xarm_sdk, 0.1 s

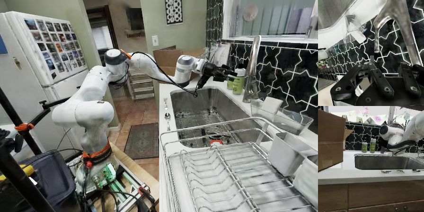R 704 -352 429, 13 -95 -28, 95 4 32, 45. Camera -122 -626 682, 60 67 -44, 70 -70 -13
arm.set_servo_cartesian([704.1, -351.5, 428.8, 130.5, 64.8, 45.8])
arm.set_gripper_position(430)

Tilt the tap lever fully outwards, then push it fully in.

finish()
